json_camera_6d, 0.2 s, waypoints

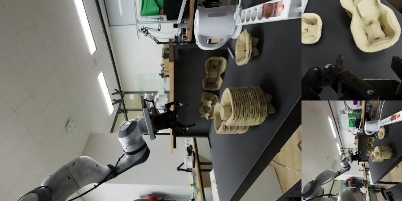R 170 59 732, 86 -26 -45, 25 97 -7, 82. Camera 298, -99 1 11
{"arm": {"position": [0.170, 0.059, 0.732], "rotation": [-0.447, 0.057, -0.893, 0.253, 0.965, -0.066], "gripper": 0.082}}

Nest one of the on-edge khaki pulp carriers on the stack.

{"arm": {"position": [0.182, 0.075, 0.773], "rotation": [-0.526, -0.327, -0.786, 0.285, 0.803, -0.524], "gripper": 0.082}}
